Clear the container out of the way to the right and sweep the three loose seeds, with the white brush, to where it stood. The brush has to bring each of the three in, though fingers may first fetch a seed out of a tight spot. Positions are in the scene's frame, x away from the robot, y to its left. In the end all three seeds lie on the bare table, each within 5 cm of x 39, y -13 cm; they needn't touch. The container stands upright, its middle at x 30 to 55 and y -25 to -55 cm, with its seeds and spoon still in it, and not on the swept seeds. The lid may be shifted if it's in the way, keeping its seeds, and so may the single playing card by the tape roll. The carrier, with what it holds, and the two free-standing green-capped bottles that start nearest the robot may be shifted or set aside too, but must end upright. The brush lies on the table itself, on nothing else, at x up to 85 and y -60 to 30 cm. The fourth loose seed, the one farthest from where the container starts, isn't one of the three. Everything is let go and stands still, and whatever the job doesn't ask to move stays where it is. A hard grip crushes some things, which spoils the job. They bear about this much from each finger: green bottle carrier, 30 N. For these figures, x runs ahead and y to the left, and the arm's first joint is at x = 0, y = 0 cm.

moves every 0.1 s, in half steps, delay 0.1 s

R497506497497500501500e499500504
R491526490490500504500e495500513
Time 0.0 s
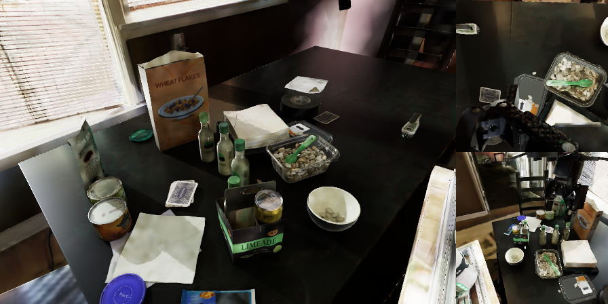C536 R568532412528596494434515427087e616449320

R481556477479500509500e488502525
R469590466467498517500e479502541
R460620454456500523500e469506556
R453640445450502527500e455510568
R452652437447506530500e444514574
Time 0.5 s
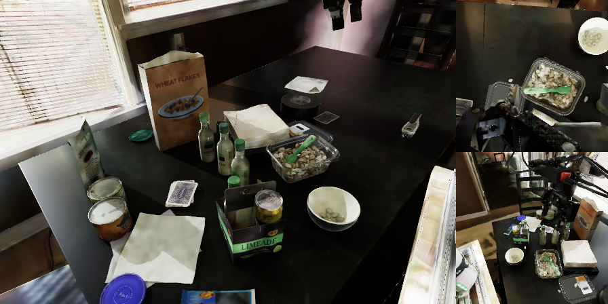C536 R563547405518595474433493426087e613450325

R451656435447512530500e431518576
R456654439451518532500e419524573
R462650450458526530500e411528565
R473644465469532528500e401534553
R486634486481536525500e394536537
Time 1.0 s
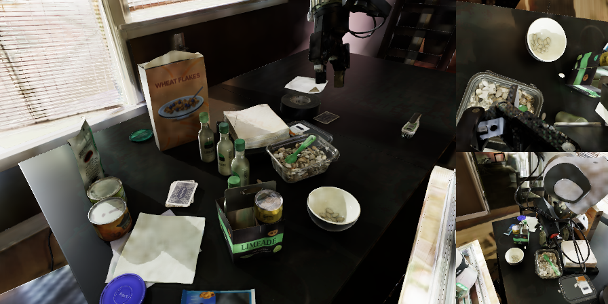C536 R555576392493583445429457444087e600453337

R500622506494538519500e390538520
R516608530507540516500e391540508
R531592551519540512500e392542495
R541574570529538508500e397542482
R549554582535534503500e403540474
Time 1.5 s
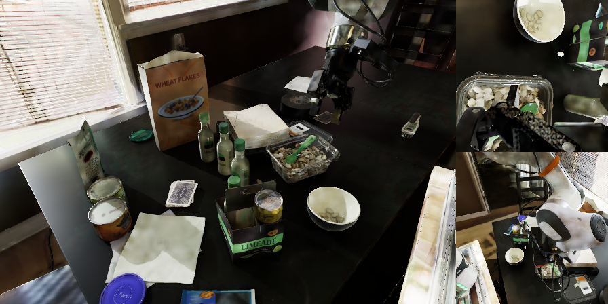C536 R557596396468581452423448464087e583460340

R553534588539528500500e412540467
R552516586539524499500e422536464
R547504577538518498500e435532463
R539496563533514498500e447526466
R528496544525508497500e463520474
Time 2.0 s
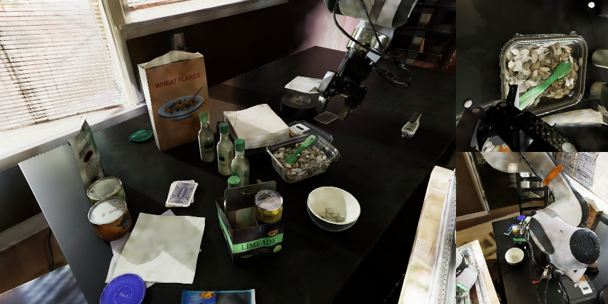C536 R565599411460589477418454466087e571465335

R518498525514504497500e475512481
R510500513508502497500
R506502507
R502500505
R502500505
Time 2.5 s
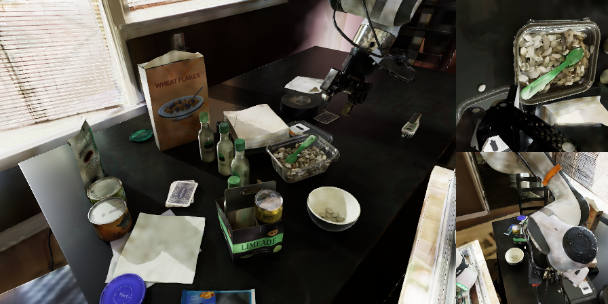C536 R567599414461590482416457466087e567467333

R502498505
hold
hold
hold
hold
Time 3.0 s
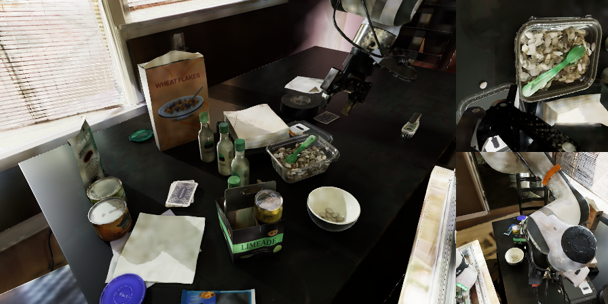C536 R567598415461591483416458465087e566467333

hold
hold
R502524501500500500460
R506548500500500500460
R511574500500500500460
R516592502498500499464
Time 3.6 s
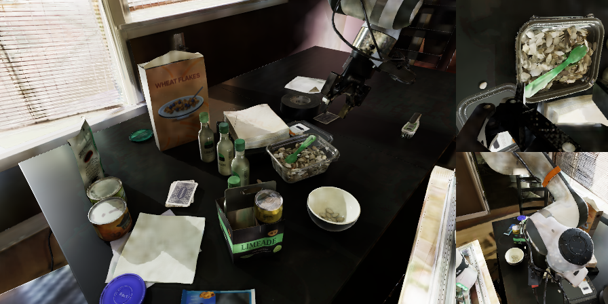C536 R567602414460591484417458465065e565469335

R520600504498502499474
R519602507498502499483
R513574512498500499493
R503566514
R494558515
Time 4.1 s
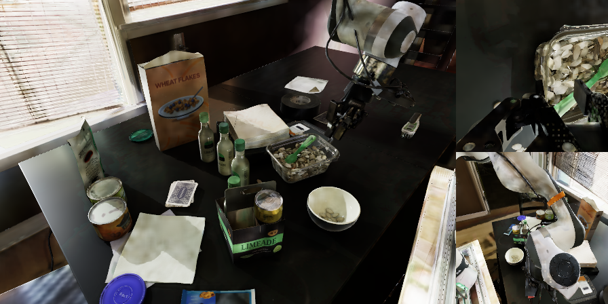C536 R571618413461591485416458466038e559477342

R488546513
R485546509498500499495
R484542507498500499495
R483540506
R486532507
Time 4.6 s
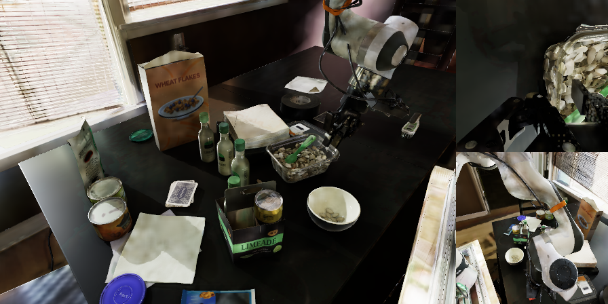C536 R569625413461591485416458466033e556482345

R488528508
R488526508
R488526508
R486528507
R486528507
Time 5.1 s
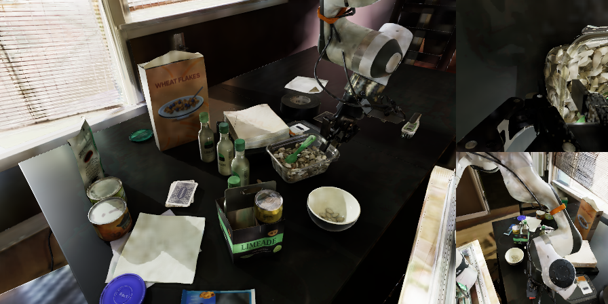C536 R568628412462591484415459466033e554485346

R488524508
R492518510
R494512510
R494510510499500504466
R494508510499500504466
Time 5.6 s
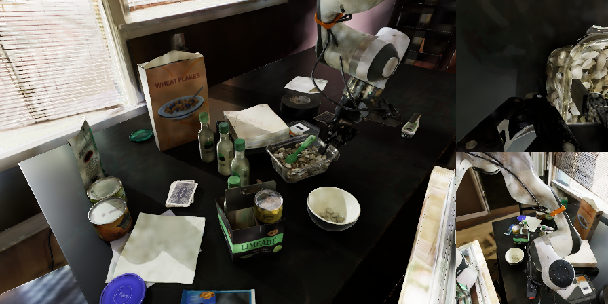C536 R567630412462591484415459466030e554487347

R494508509499500504469
R496504505499500502479
R497502501500500500489
R496502499500500500490
R497502497500500500490
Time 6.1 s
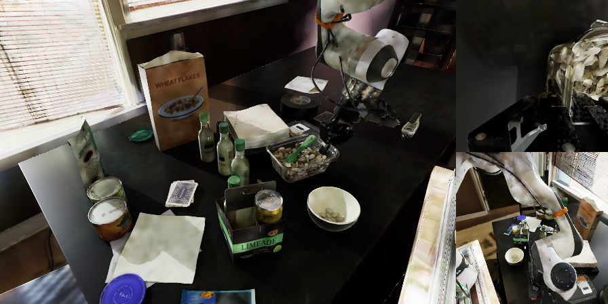C536 R567631413461591484416458466009e555486348

R497502497
R497502497
R497502497
R497502497
R497502497
R497502497
R497502497
R497502497
R497502497
R497502497
R497502497
R497502497
R504476500
R510448502
R526418504
R540390501
R554392500
R559402498493504506490
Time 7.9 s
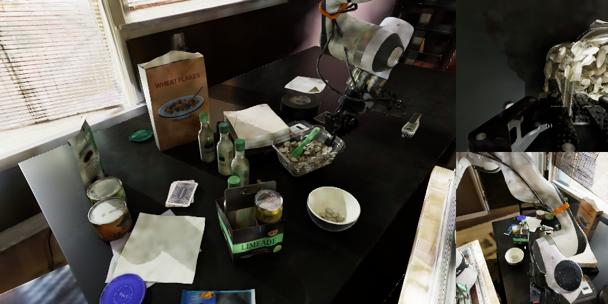C536 R574622418464592487415462463009e557483348

R562420495493504508490
R563442510490504509490
R561458525492504510490
R559468541493500508490
R540472534493498508490
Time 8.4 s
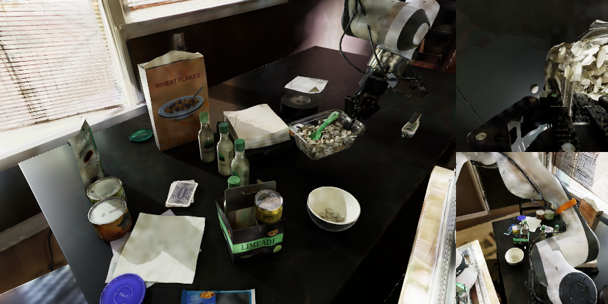C536 R587614424463592487415461466009e563479352

R539480542493498506490
R541488547494496504490
R549492554493496501490
R538494539493496501490
R543494543493496501490
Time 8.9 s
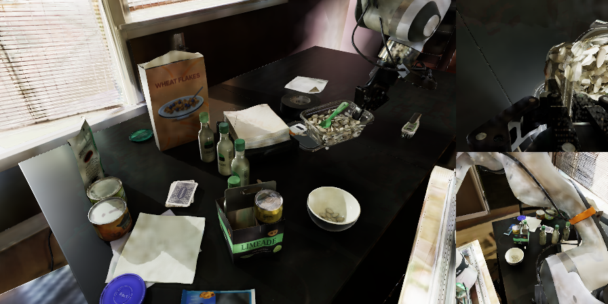C536 R596613434461591488415459467009e568482361

R546494547492494503490
R550492557490494503490
R539490542490494503490
R544490546493496501490
R545490548493496501490
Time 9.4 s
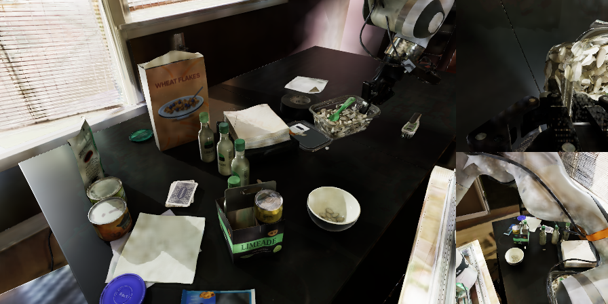C536 R606614445461591488415459467009e572489371

R550488557493496501490
R538488544493494501490
R543490548491496501490
R546490551491496501490
R551492560491496501490
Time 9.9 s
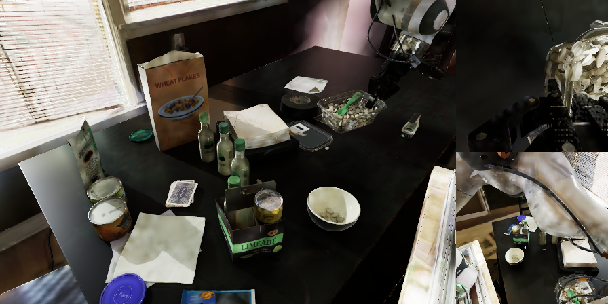C536 R615614455461591488415459466009e579495379

R538490544491496501490
R537508541491496501490
R534520538489498500490
R527526535489498500490
R517532522489498500490
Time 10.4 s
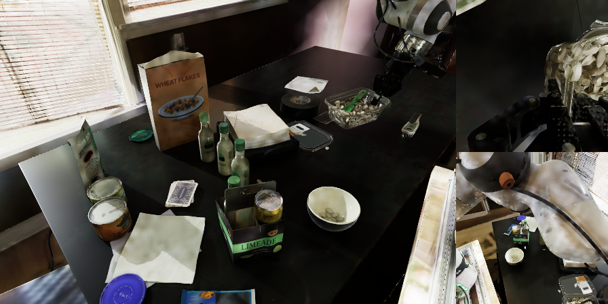C536 R623619464461591488416459465009e586502386

R506532511489500500490
R496528505491500501490
R490518503493500501490
R490510504495502502490
R491504507
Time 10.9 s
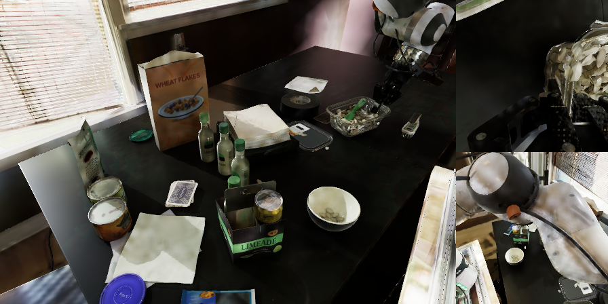C536 R625627465462591485416459465009e589508390

R493502508
R493502506
R493502506
R495502507
R495500507
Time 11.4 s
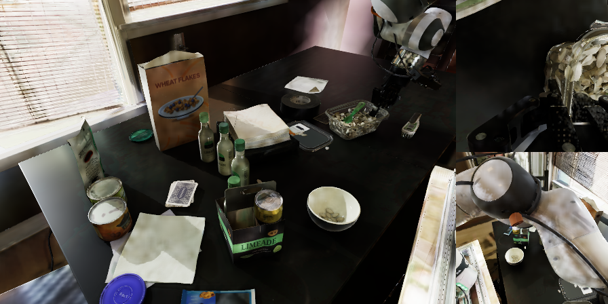C536 R625629465461591485416458465009e589510390

R493500506
R493498506
R493498506
R493498506
R493498506
R494498504
R497498503
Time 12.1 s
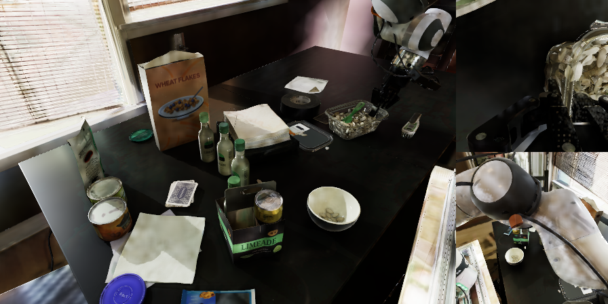C536 R624630466460591485417458465009e590511391

hold
hold
hold
R503498497
R503498497
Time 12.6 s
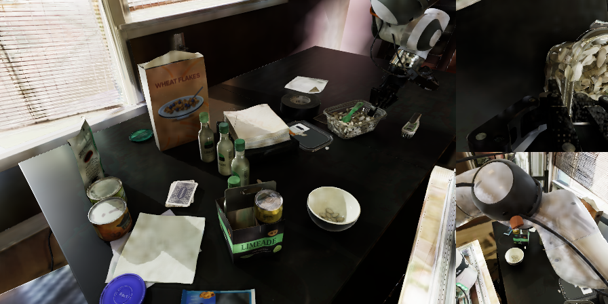C536 R624630466460590484416457466009e589511391

R503504497
R503510497
R503512499
R503514499
R503514499499498497525
R503514499499498497525
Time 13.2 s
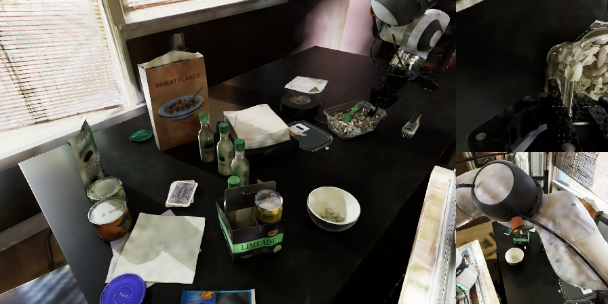C536 R624630466460590484416457467010e590512391

R503512499499498497525
R503508499501498498516
R502502501502500501506
hold
R501496503
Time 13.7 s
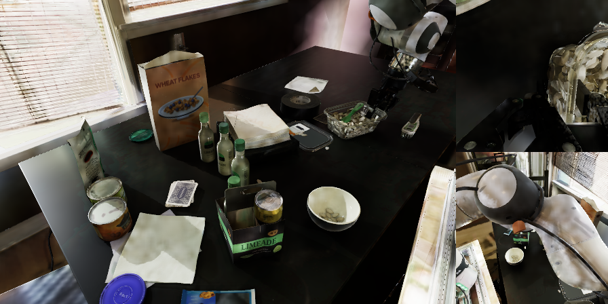C536 R624632466461590483416457467034e590513391

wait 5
R507472505
R516448509
R525420512
R530398510
R510386491500492494500
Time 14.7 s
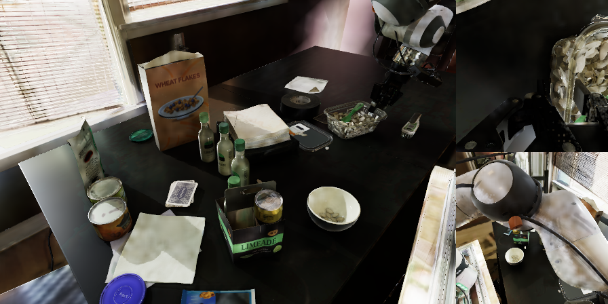C536 R628624469461591487415459466034e589509390

R486382475502488484500
R451412450503486482500
R420444427503488482500
R410476412503490482500
R415494405503490482500
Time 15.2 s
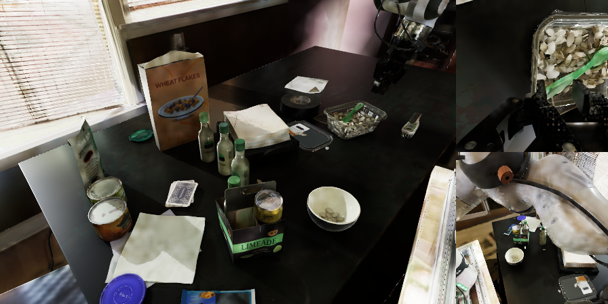C536 R621608467470595489414468460034e581499382

R422500404503492482500
R428496406503492482500
R431494410504492484500
R429490413506492485500
R429490415506494485500
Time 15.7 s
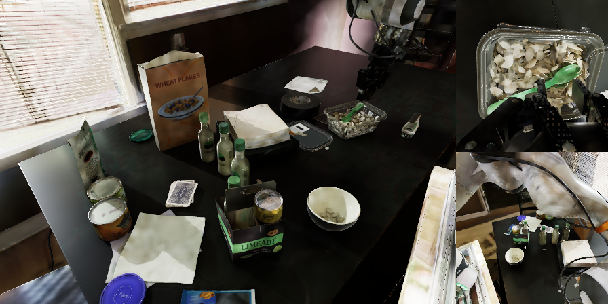C536 R606609455481598491414479453034e564493367

R428488417506496485500
R425490418506496485500
R427490419508496486500
R428496421508496486495
R430502422509496484495
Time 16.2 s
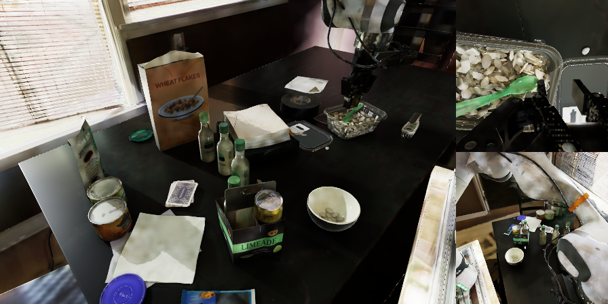C536 R591609443491599495416490447033e553490350

R430506427509496484500
R442528436507498488500
R456544448506500491500
R473556459505502493500
R490554470504502495500
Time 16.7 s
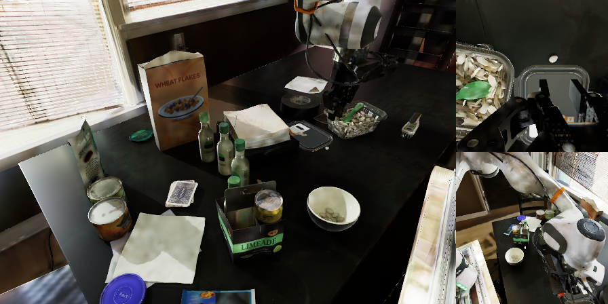C536 R577614433498600498417497444029e547490336

R505550483502504494500
R510542491502502494500
R512538496
R511534500
R510530502
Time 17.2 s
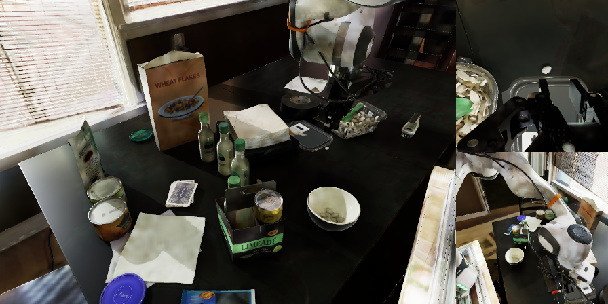C536 R576622430499600499416498445029e545493336

R509528506
R508526507
R508526507
R508524507
R508518507
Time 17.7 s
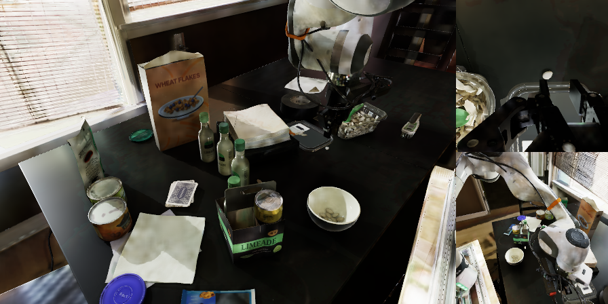C536 R576626430499600498416498446029e545495337

R508512507
R508508507
R509506506
R507506505
R506506502
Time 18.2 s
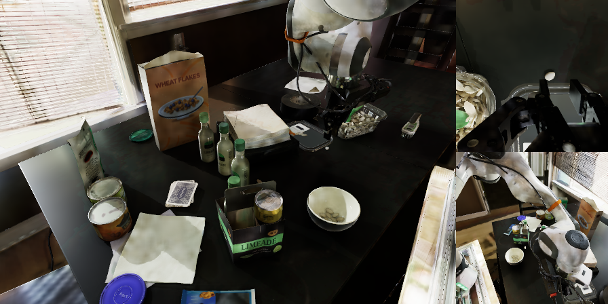C536 R577627430500600499416499445029e544496337

R504504501
hold
hold
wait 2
R498518499
R500534500
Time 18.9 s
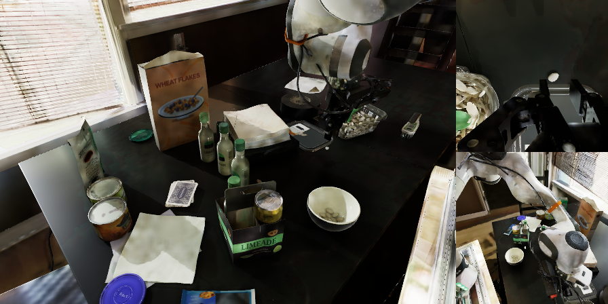C536 R577628431500600500417500445029e544498338

R502538501
R504540501
R506536502
R503530503
R501520503
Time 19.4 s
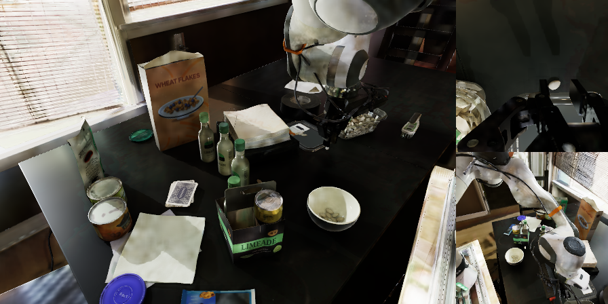C536 R577635430500600499417499445029e543501340

R500514504
R500512504
R501512503
R501512503
R502512501
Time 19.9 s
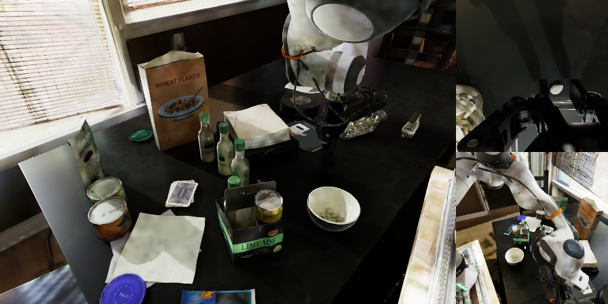C536 R577637430500600499417500445029e543503341

R501512503
R501510503
R501510503
R501506503
R501504503
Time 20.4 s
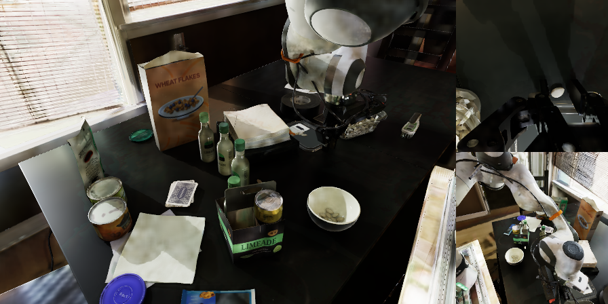C536 R577639430500600499417500445029e543504342

R501504503
R502504501
R502504501
R502504501
R502504501
R502504501
R502500501
R502496501
R502496501500500500470
R502496501500500500470
R503498499500500500473
R503498497500500500483
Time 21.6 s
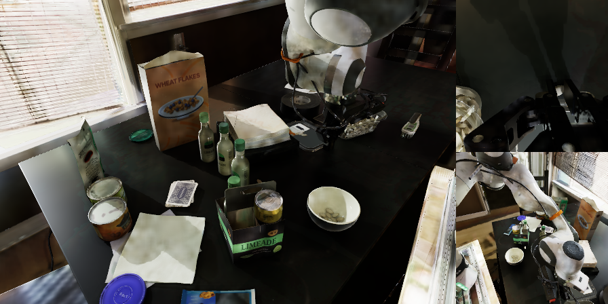C536 R577639431500600500417500445013e543504342

R501498496500500500486
R501498496500500500486
R501498496500500500486
R501498496
R501498496
R501498496
R501498496
R501498496
R501498496
R501498496
R501498496
R501498496
R501498496
R501498496
R501498496
R503476493
R504452489
R516448466500488500490
R520448439497476501490
R523462417496468500490
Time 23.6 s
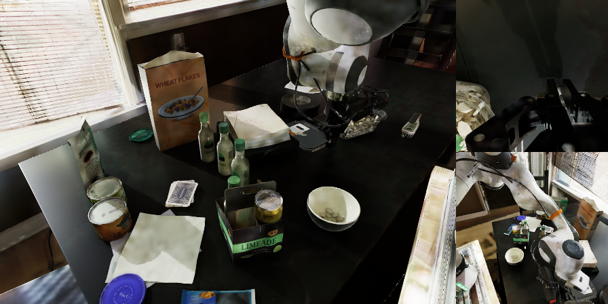C536 R580636430501600501419502441013e543503340

R520472413497468503490
R517478421499472504490
R509480439499480504490
R504488452499486504490
R500494463500488504490
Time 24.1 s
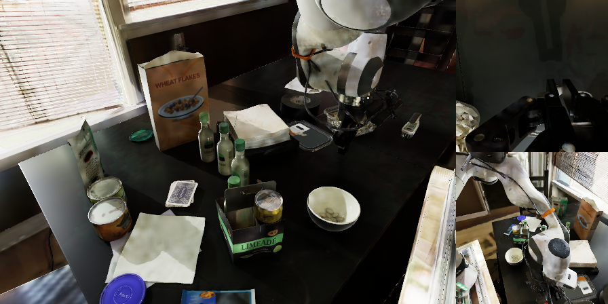C536 R585634418502600499430501428013e543498335

R497500469500490504490
R495498474500494504490
R490500481
R488502487
R489506489
